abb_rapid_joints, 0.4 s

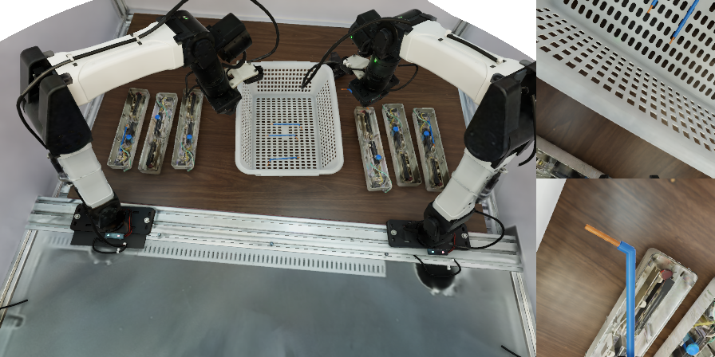R joints 31 105 89 -71 5 -3, 315 -232 121, 10 -5 -99, 56 -82 10, 3. L joints -47 104 93 -68 1 7, 260 117 147, 12 -16 -98, -81 -58 -1, 20. Camera -201 4 776, 40 1 -92, 5 -100 1
T_ROB_R: MoveAbsJ [30.9,105.1,89.5,-70.5,5.3,-3.4], vmax, fine, tool0;
T_ROB_R: g_MoveTo 2.8;
T_ROB_L: MoveAbsJ [-47.0,103.9,93.3,-67.9,1.0,7.4], vmax, fine, tool0;
T_ROB_L: g_MoveTo 20.0;

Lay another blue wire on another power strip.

T_ROB_R: MoveAbsJ [24.8,94.9,79.7,-67.6,8.1,3.3], vmax, fine, tool0;
T_ROB_R: g_MoveTo 0.0;
T_ROB_L: MoveAbsJ [-51.1,116.4,111.4,-74.6,2.9,15.2], vmax, fine, tool0;
T_ROB_L: g_MoveTo 20.1;
